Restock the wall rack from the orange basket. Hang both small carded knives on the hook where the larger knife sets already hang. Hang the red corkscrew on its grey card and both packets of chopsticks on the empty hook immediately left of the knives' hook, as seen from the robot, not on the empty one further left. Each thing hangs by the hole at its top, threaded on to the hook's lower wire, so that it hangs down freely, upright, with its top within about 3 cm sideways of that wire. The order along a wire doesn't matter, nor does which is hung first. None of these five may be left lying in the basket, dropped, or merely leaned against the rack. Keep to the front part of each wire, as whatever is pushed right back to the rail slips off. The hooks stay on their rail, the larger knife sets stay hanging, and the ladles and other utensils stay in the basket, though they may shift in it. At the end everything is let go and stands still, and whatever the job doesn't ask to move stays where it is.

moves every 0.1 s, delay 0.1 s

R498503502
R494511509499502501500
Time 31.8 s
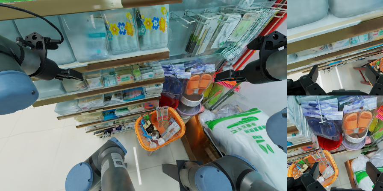C556 R588582325502586551600500496087 L415585330501588548600501497088

R487524518497504502500
R480538527495507504500
R473552532494508504500
R468565535494510505500
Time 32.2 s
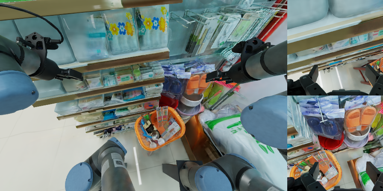C556 R580597335502589545599505488087 L415585330501588548600501497088

R463577534493512504500
R460587529492514505500
R459595522491515504500
R460602513491516503500
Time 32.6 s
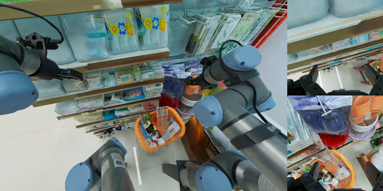C556 R566629345504593536595508470087 L415585330501588548600501497088

R462606502492517502500
R466607491492518501500
R473606481493518500500
R480600472493518499500
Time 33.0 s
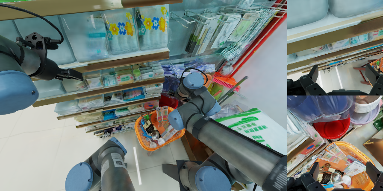C556 R555663342508596526587506451087 L415585330501588548600501497088

R488594464495518498500
R495584459495518498500
R503575457496517497500
R508563457497515496500
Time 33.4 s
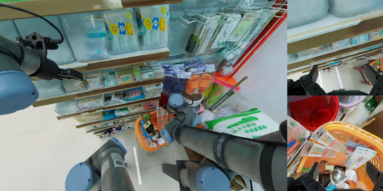C556 R552695329516597517574500433087 L415585330501588548600501497088

R512553457498514495500
R514542461499512496500
R515532466500511496500
R514524473500508497500
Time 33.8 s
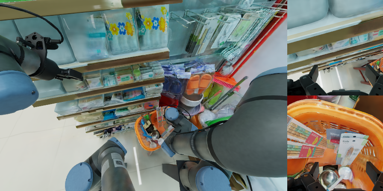C556 R557712314523597512562495422087 L415585330501588548600501497088

R511516480500506497500
R507509489500504499500
R502503495
hold
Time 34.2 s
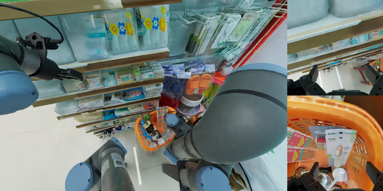C556 R560716309526596511557494418087 L415585330501588548600501497088

hold
hold
hold
R502506501500500500460
R503512501500499500460
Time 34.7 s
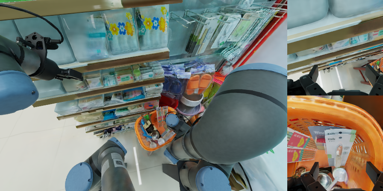C556 R560716309526596511557494418086 L415585330501588548600501497088

R505516502500499500460
R504516502500500500469
R505516502500500500484
R504516502500500500494
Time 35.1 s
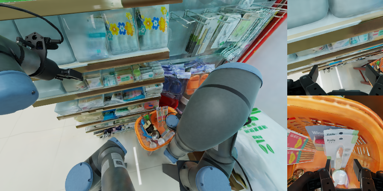C556 R562722309526596511557494418039 L415585330501588548600501497088

R505516502
R505516503
R505516502
R504515502
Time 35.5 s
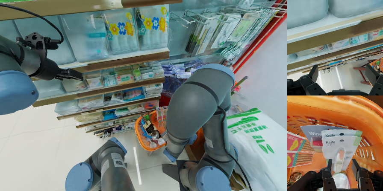C556 R563728310526596511557494418039 L415585330501588548600501497088

R504516502
R504516503
R504514502
R503511502
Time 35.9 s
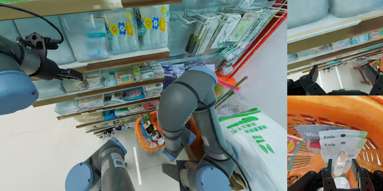C556 R565734310526596511557494418039 L415585330501588548600501497088

R503508502
R502506502
R501503501
hold
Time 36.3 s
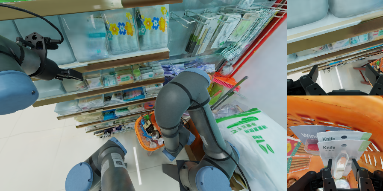C556 R565736311526596511557494418039 L415585330501588548600501497088

R499500503500500500484
R497500506500500500484
R497500505500500500461
R498500503500500500475
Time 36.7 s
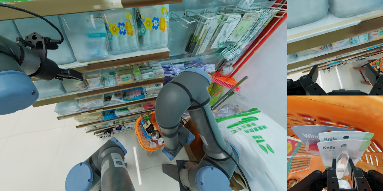C556 R565736312526596511557494418022 L415585330501588548600501497088

R500500500500500500478
R500500500500500500480
R500500500500500500480
R500500500500500500480
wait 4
R501494501
R501488501
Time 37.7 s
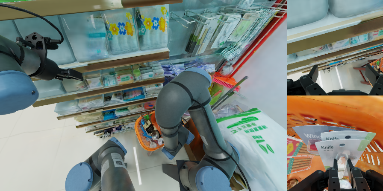C556 R565736312526596511557494418019 L415585330501588548600501497088

R502483502
R502488501
R503488502
R503487501
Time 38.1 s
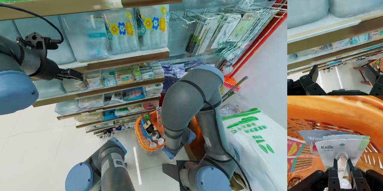C556 R565731312526596511557494418019 L415585330501588548600501497088

R503483503
R502487502
R501493501
R501498500
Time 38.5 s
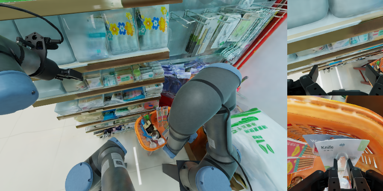C556 R566726313526596511557494418019 L415585330501588548600501497088

hold
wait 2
R499496504501498500490
R495487513502495501490
R490472526503490502490
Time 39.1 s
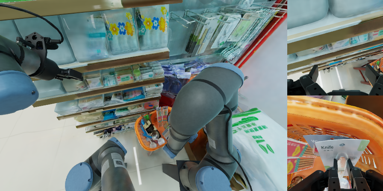C556 R566725314525596512559494420019 L415585330501588548600501497088

R486455538505485503490
R487439546507481503490
R491425548509479502490
R496413547510478500490
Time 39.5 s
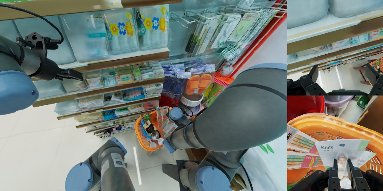C556 R561701331517595526578503437019 L415585330501588548600501497088

R503405541510477498490
R510404533511478497490
R515409523510481496490
R517420514510484496490
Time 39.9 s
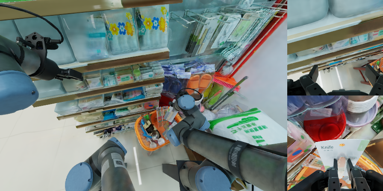C556 R564671342512590541590507458019 L415585330501588548600501497088

R516436507507488496490
R512460502505493497490
R505482501502497499490
R501496500
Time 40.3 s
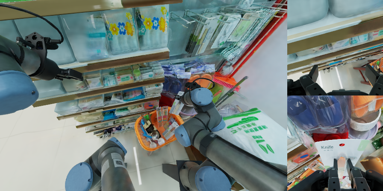C556 R569654344511587548595506468019 L415585330501588548600501497088

hold
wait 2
R500497503
R500488511500498501490
R501475523500495502490
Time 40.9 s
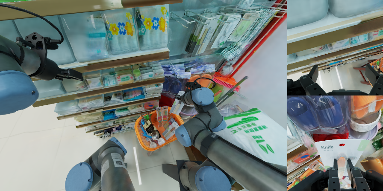C556 R568652345510587548595506469019 L415585330501588548600501497088

R503461535500492502490
R508448545501490503490
R516435552503488503490
R526425556506487503490
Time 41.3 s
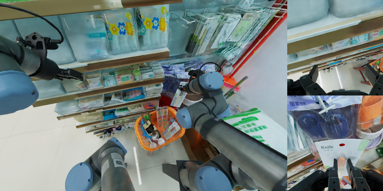C556 R572631362499586551598511483019 L415585330501588548600501497088

R536417556508486501490
R545411554510485500490
R553407548511485498490
R557408540513486497490
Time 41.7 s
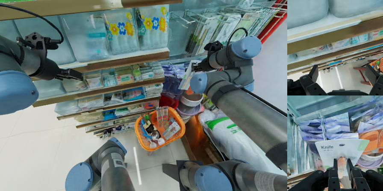C556 R586603379490580559599512501019 L415585330501588548600501497088

R559413531513487496490
R556422522513489495490
R550433514511491494490
R538449507509493495490
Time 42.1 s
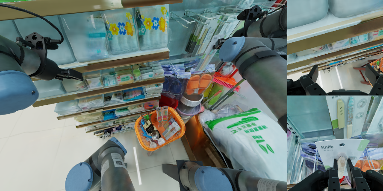C556 R607573389485570570599504516019 L415585330501588548600501497088

R524469504506495497490
R510487502503498499490
R503497501
hold
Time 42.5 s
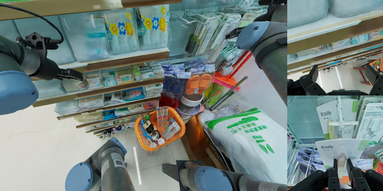C556 R613565389484567573598501520019 L415585330501588548600501497088

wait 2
R499499504
R498499507
R498499509
R498500507
R498500507
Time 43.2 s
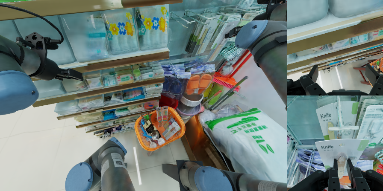C556 R612565392485567573598500520019 L415585330501588548600501497088

R498501507
R498501507
R498500506
R498500506
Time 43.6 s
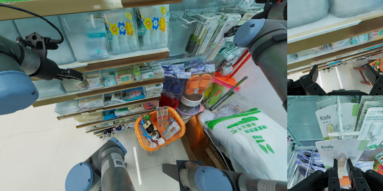C556 R612565394485567573598500520019 L415585330501588548600501497088

R499500505
R499502505
R499501504
R499501504
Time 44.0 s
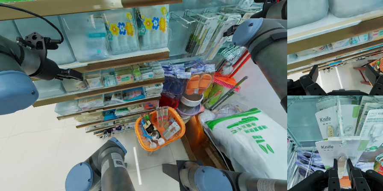C556 R611565395484567573598500520019 L415585330501588548600501497088

R499501503
R499502503
R499501503
R499501503
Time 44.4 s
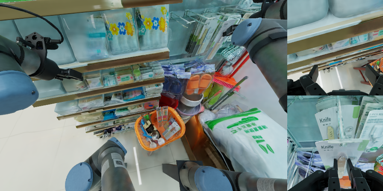C556 R611565396485567573598500520019 L415585330501588548600501497088

R499501503
R499502503
R499501504
R499501504
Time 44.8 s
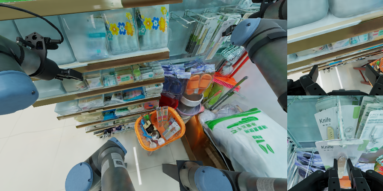C556 R611566397485567573598500520019 L415585330501588548600501497088

R499501504
R499501503
R499501503
R499501502
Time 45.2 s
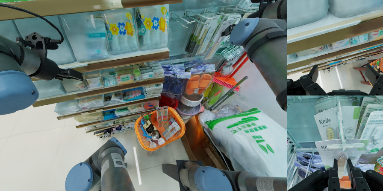C556 R611566398485567573598500520019 L415585330501588548600501497088

hold
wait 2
R499501504
R498502507
R498502509
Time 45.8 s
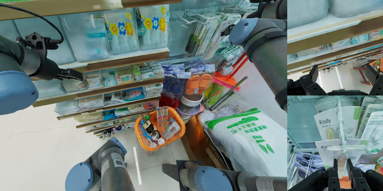C556 R610566400484567573598500520019 L415585330501588548600501497088

R498502509
R498502509
R497502509
R498501507
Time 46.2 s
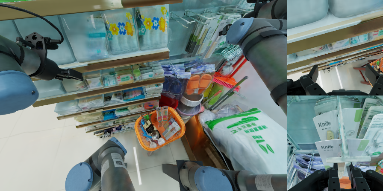C556 R610567403484567573598500520019 L415585330501588548600501497088

R499500505
R500500503
hold
R500501500499500500520
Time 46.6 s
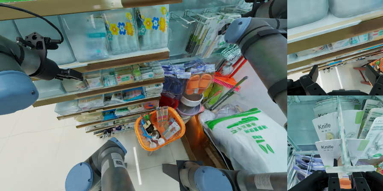C556 R609567404484567573598500520019 L415585330501588548600501497088

R500501500499500500520
R500501500500500500520
R500501500500500500512
hold
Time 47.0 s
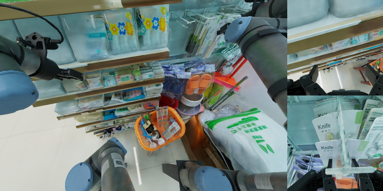C556 R609567404485567573598500520039 L415585330501588548600501497088

hold
hold
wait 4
R501495496
R502491491
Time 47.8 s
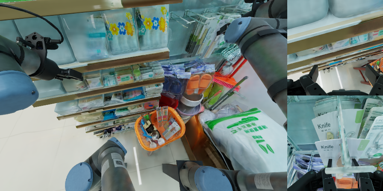C556 R609567404485567572598501520039 L415585330501588548600501497088

R502489488
R503489488
R503490488
R503490488
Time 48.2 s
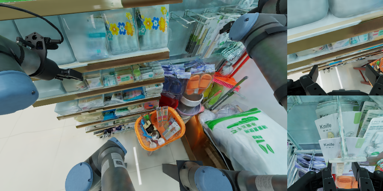C556 R610563400485567572598501520039 L415585330501588548600501497088

R502494492
R501498497
hold
hold
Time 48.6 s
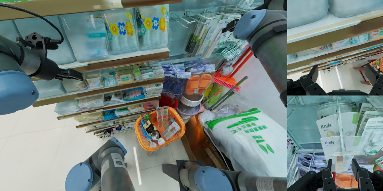C556 R611561398485567573598501520039 L415585330501588548600501497088

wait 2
R498504499
R492511497497502502500
R483523493494504505500
R473534489491506508500
R466546483488508509500
R460555477486510510500
